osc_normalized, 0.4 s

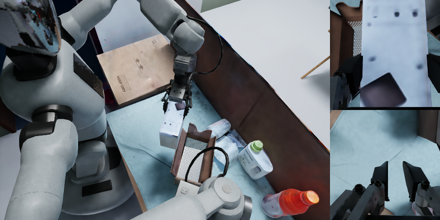R 374 -442 257, 2 3 -100, 57 82 4, 21. L 365 -124 340, -26 -46 -85, -88 48 0, 68. Camera 247 -478 1005, 12 50 -86, 97 -23 0

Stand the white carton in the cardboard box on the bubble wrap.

[0.000, 0.000, 0.000, 0.000, 0.000, 0.000, 0.55, 0.264, -0.466, 0.020, -0.002, 0.007, -0.012, -0.11]
